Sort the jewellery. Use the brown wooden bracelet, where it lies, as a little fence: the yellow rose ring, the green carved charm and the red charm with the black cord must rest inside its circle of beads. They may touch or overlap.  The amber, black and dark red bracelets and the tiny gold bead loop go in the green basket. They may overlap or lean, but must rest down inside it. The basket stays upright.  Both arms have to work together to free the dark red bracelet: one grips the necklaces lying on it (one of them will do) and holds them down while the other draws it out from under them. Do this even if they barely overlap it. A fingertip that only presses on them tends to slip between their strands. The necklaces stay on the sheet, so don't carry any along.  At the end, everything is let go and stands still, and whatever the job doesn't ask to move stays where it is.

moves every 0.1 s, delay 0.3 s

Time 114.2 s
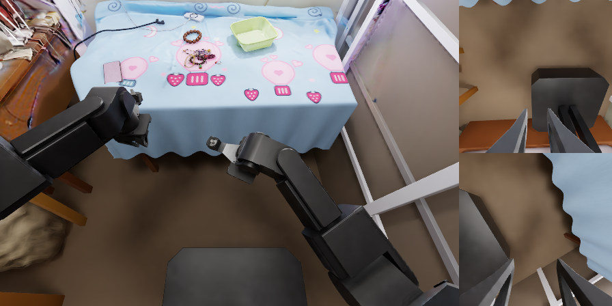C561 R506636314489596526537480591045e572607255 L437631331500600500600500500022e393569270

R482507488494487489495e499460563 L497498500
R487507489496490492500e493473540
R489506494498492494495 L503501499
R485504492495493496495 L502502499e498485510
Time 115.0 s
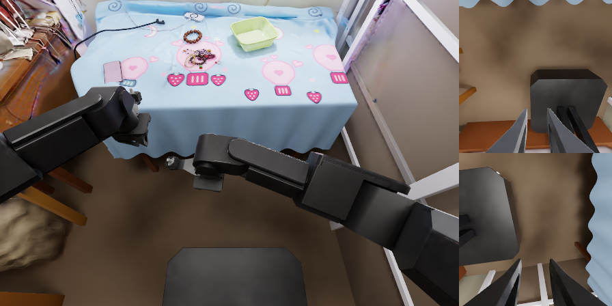C561 R486638303495600505511496599032e568590284 L438631330501600500600499499022e391564273

R491502494497496498500e489481519 L501502499e499488507
R493499501501495497500 Le499486508
R493501497499497498500 L496498501
R492503493498496498500e488485513
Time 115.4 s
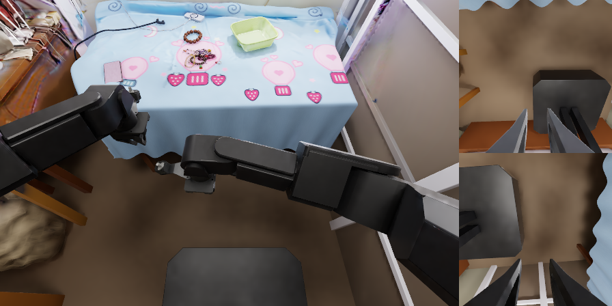C561 R483638302498600502505498600032e563585290 L438631331502600500600498500022e391561274

R493501494498497499500e489480517
R499499503501497497500
Le500493505
R498502498 Le500493504
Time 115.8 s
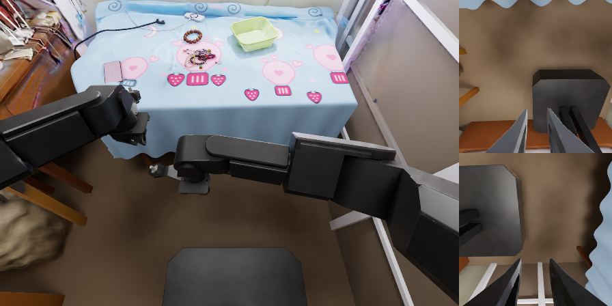C561 R481638300499600501501499600032e560581294 L437630331501600500600499500022e390559276

R498501497
R499501497
R499500498
hold
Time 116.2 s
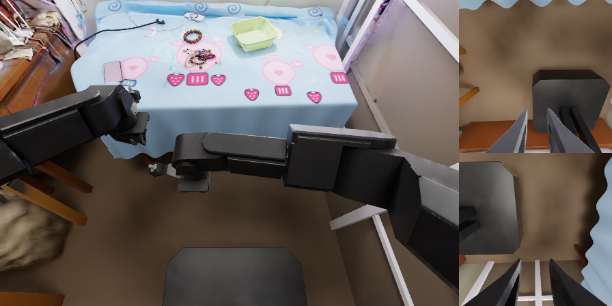C561 R480638301500600501501499600032e559578297 L437630331501600500600499500022e390557276

hold
B505501500
B510501499
B515502500
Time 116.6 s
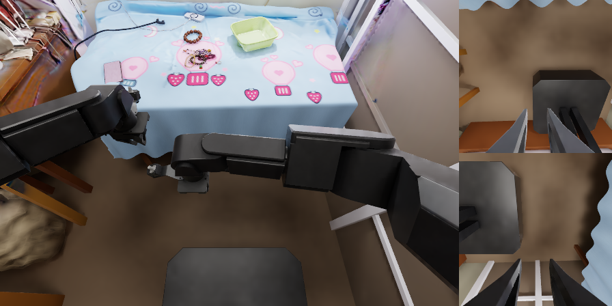C561 R480638301500600500501500600032e559578297 L437631331500600501600500500022e390557277

B519503500
B520504500
B520504500
B520504500
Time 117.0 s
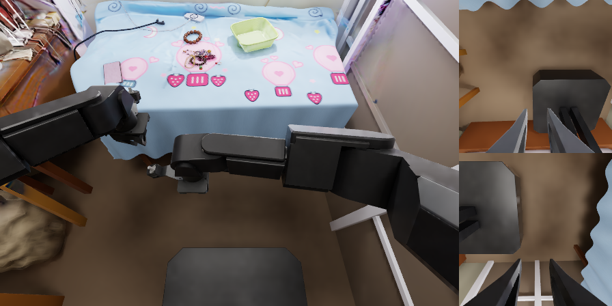C561 R480638302500600500501500600032e559578298 L437631332501600500600499500022e390557278

B520504500
B520504500
B520504500
B520504500
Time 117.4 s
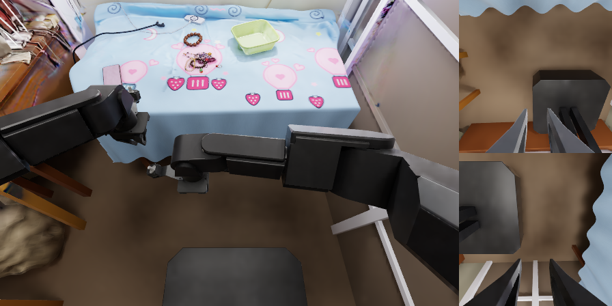C560 R481635299500600500501500600032e559575296 L437628329501600500600499500022e391554275

B520504500
B520504500
B520504500
B520504500
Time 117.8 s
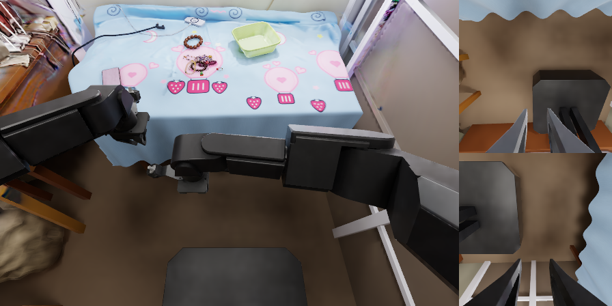C561 R480636297500600500501500600032e559576294 L437628327501600500600499500022e391555273

B520504500
B520504500
B520504500
B520504500
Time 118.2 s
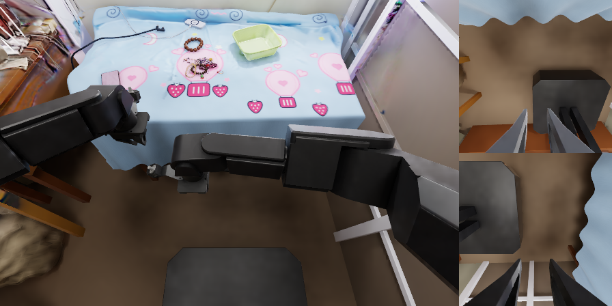C561 R479635301500600500501500600032e557574297 L435627331501600500600499500022e389554276

B520504500
B521504500
B521504499
B521504500
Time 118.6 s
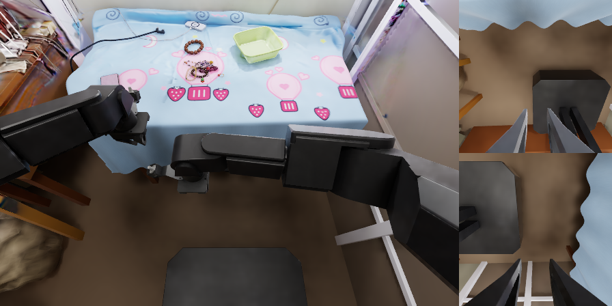C560 R478636300500600500501500600032e557576296 L435629330501600500600499500022e388555276

B520504500
B520503500
B520503500
B520503500
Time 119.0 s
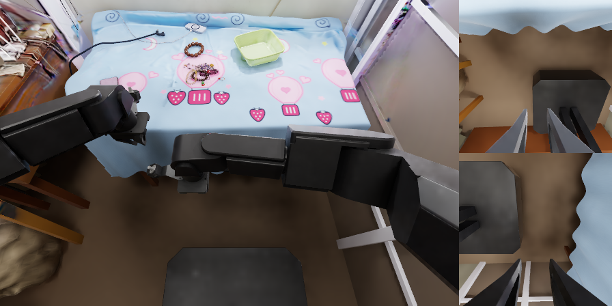C561 R480637299500600500501500600032e559577296 L437629329501600500600499500022e390556275

B520504500
B520504500
B520504500
B520504500
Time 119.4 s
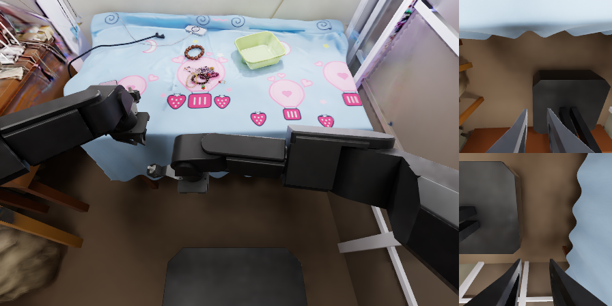C560 R480632302500600500501500600032e558572299 L436625332501600500600499500022e390552278

B520504500
B520504500
B520504500
B520504500
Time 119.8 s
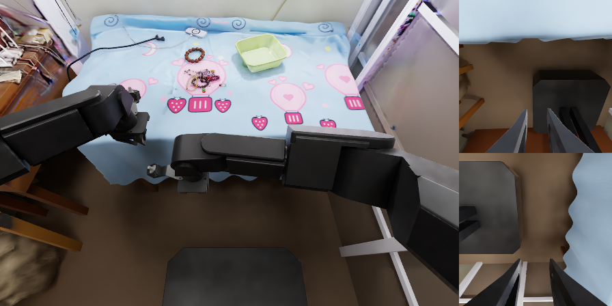C561 R480635299500600500500500600032e559575296 L437628329501600500600499501022e391554274

B520504500
B520504500
B520504500
B520504500
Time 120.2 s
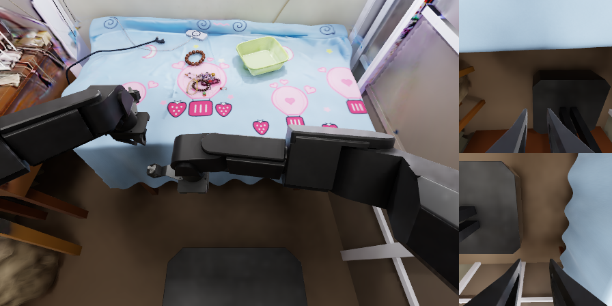C561 R480633300500600500501500600032e558573297 L436626331501600500600499500022e390553276

B520504500
B520504500
B520504500
B521504500
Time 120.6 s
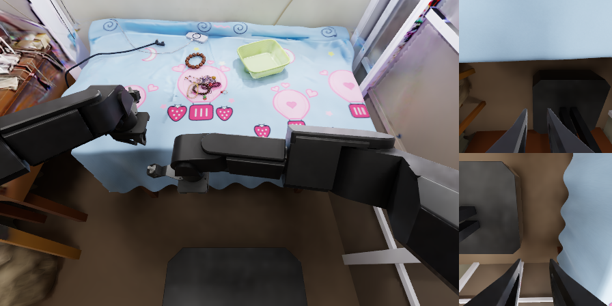C560 R479631298500600500501500600032e557571294 L435624328501600500600499500022e389551273

B521504500
B521504500
B520504500
B520504500
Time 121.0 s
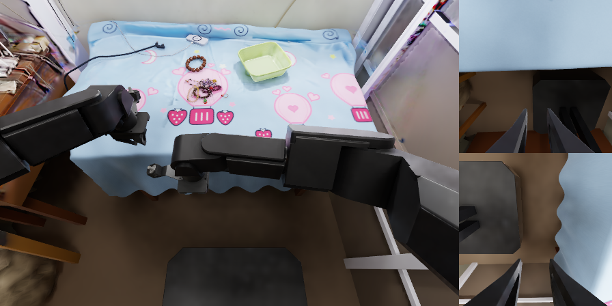C561 R478635304500600500501500600032e557575300 L435627334501600500600499500022e388554280

B520504500
B520504500
B520504500
B520504500
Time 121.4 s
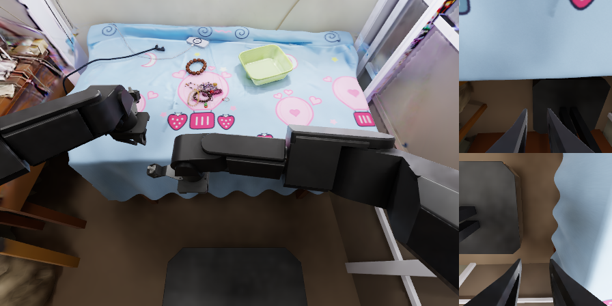C561 R478637301500600500501500600032e557577297 L435629331501600500600499500022e388556277

B520504500
B520504500
B520504500
B520504500
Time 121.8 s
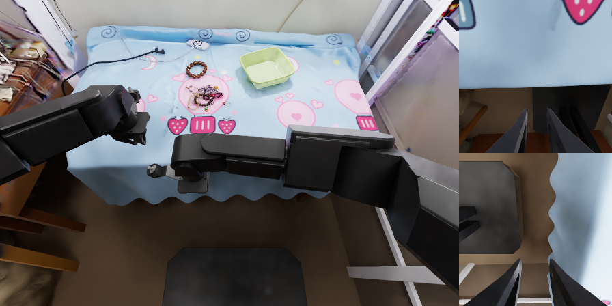C561 R477637299500600500500500600032e556577296 L433629329501600500600499501022e387556274

B520504500
B520504500
B520504500
B520504499
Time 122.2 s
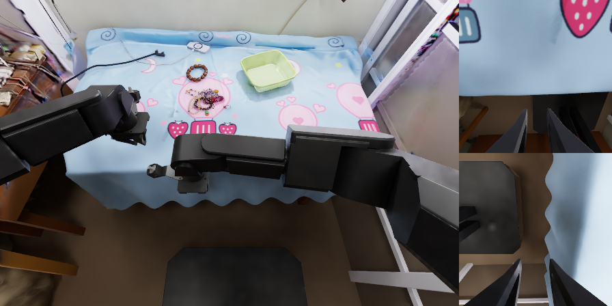C560 R480635301500600500500500600032e559575299 L436627331501600500600499501022e390554276

B520503499
B520503500
B520504500
B520504500
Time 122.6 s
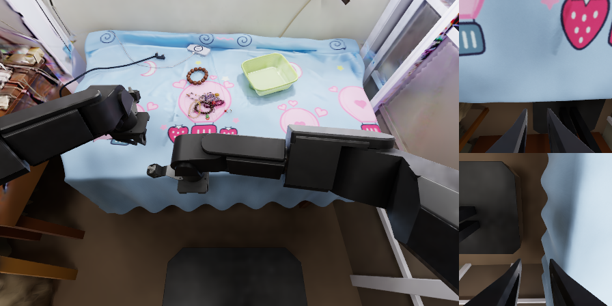C560 R481634301500600500499500600032e560574298 L438627331501600500600499501022e392554276

B520504500
B521504500
B521504500
B521504500
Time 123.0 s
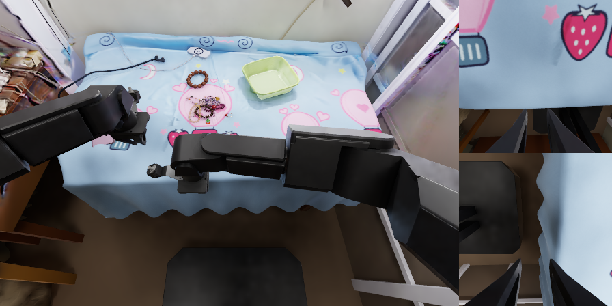C561 R479631298500600500500500600032e558571296 L436624328501600500600499501022e390551273

B520504500
B520504500
B520504500
B520504500
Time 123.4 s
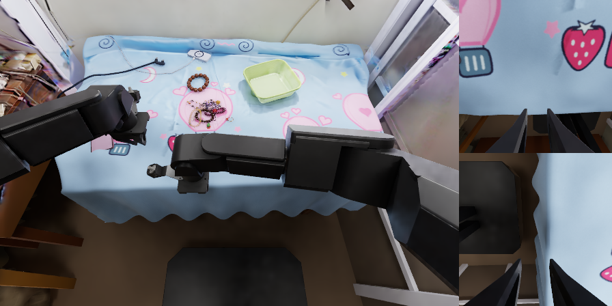C561 R477635300500600500500500600032e555575296 L433628330501600500600499500022e387554275

B520504500
B520504500
B520504500
B520504500
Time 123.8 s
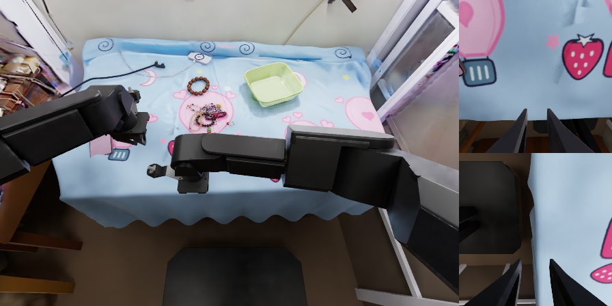C561 R478632300500600500500500600032e557572297 L434625330501600500600499501022e388551275

B520504500
B520504500
B520504500
B520504500
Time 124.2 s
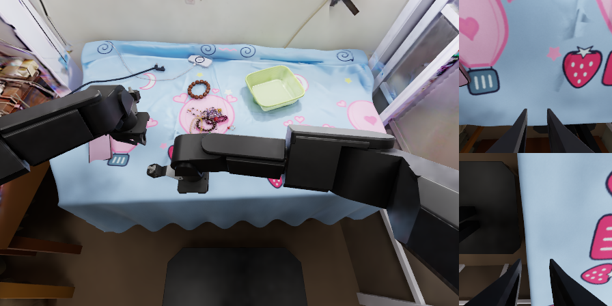C560 R481637303500600500500500600032e559577300 L437630333501600500600499501022e391557278

B520504500
B520504500
B520504500
B520504500
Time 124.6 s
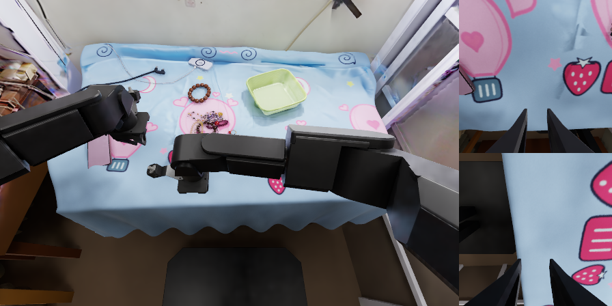C560 R476634303500600500500500600032e555574300 L432627333501600500600499501022e386553278

B520504500
B520504500
B520504500
B520503500
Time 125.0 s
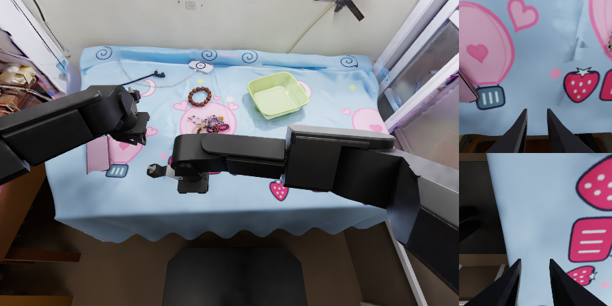C561 R481636299500600500500500600032e560575295 L437628329501600500600499500022e391555274

B520503500
B521503500
B521504500
B521504500
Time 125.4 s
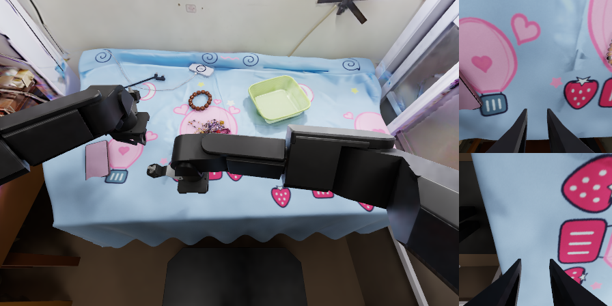C560 R480633301500600500501500600032e558573297 L436626331501600500600499500022e390552276

B520504500
B520504500
B520504500
B520504500
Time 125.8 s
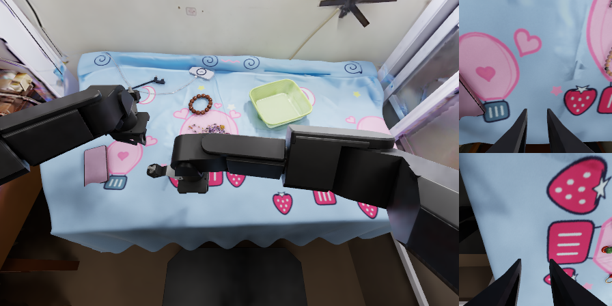C561 R479633301500600500501500600032e558573297 L435626331501600500600499500022e389552277

B520504500
B520504500
B520504500
B520504500
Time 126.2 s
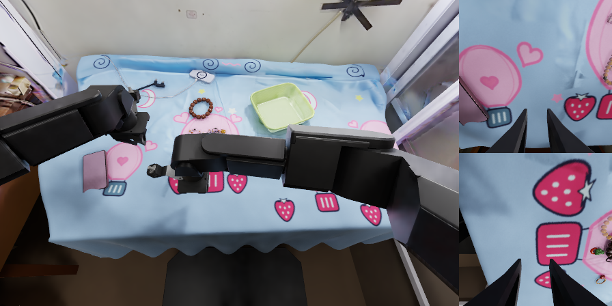C560 R481632303500600500501500600032e560572299 L438625333501600500600499500022e391551279

B520504500
B520504500
B520504500
B520504500
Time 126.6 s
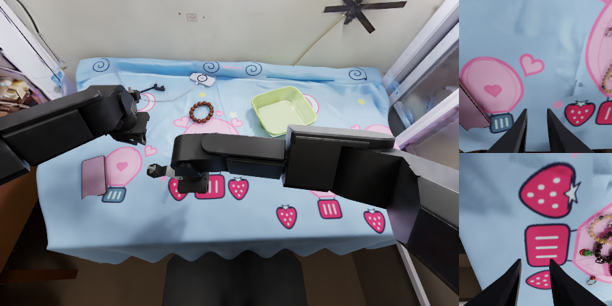C561 R481635301500600500500500600032e560575298 L438627331501600500600499501022e391554277

B520504500
B520504500
B520504500
B520504500
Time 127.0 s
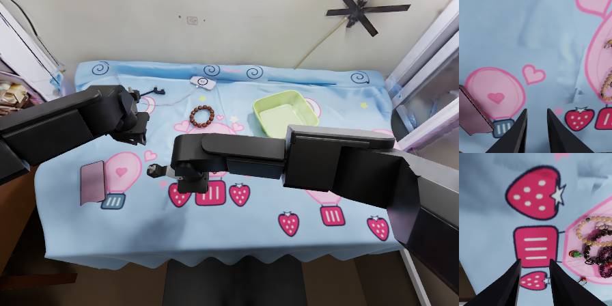C561 R480634299500600500500500600032e559574296 L437627329501600500600499501022e391553274

B520504500
B520504500
B520504500
B520504500
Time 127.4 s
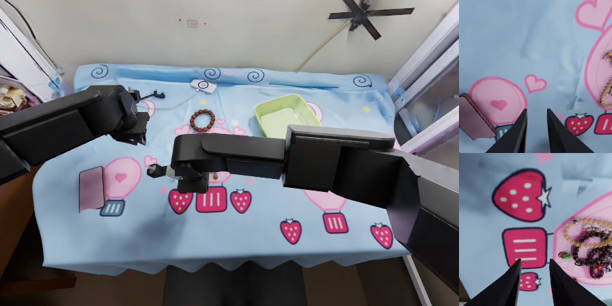C561 R481633303500600500500500600032e559573300 L437626333501600500600499501022e391553278

B521504500
B521504500
B521504500
B520504500
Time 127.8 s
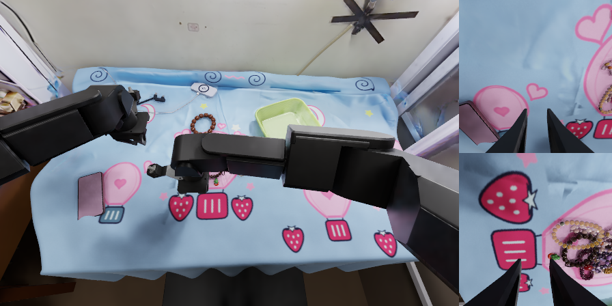C560 R483633301500600500501500600032e561573297 L439626331501600500600499500022e393552276

B515503500
B510502500
B505501500
hold
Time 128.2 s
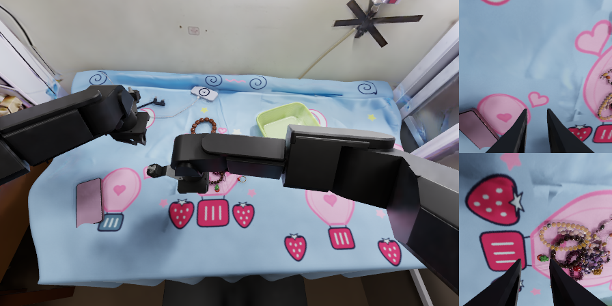C561 R479636301500600500500500600032e558576297 L436629330501600500600499501022e390555275

hold
hold
R500503500
R499506500
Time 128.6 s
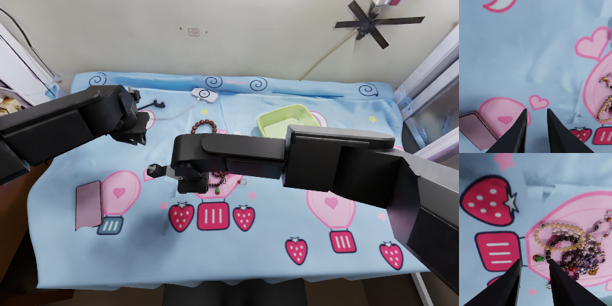C561 R480636299500600500500500600032e558575297 L436629329501600500600499501022e390555275

R500508500e496489508
R500510499e494486510
R502508503
R501507502
R500509499
R500510499e494490507
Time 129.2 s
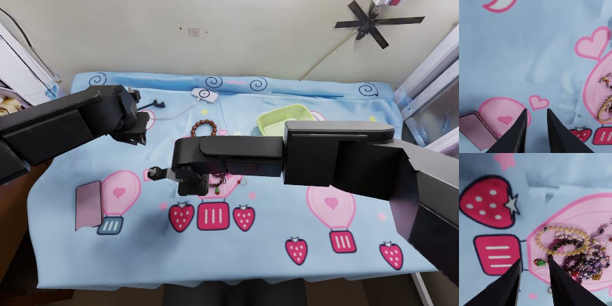C561 R479638300500600500500500600032e557573299 L436629329501600500600499501022e390555275

R500510498e493487508
R502507503
R501508503
R500508500
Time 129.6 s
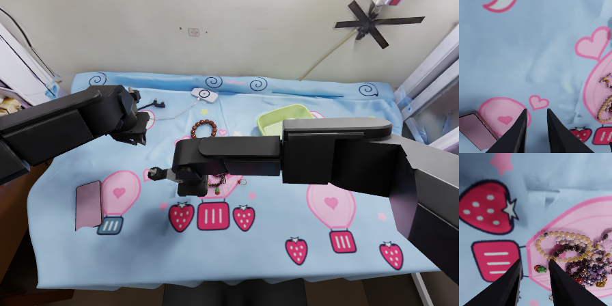C561 R479642299500600500499500600032e555571300 L436629329501600500600499501022e390555275

R501510499500501500500e495496503
R500511498e494495503
R502508500
R501507502
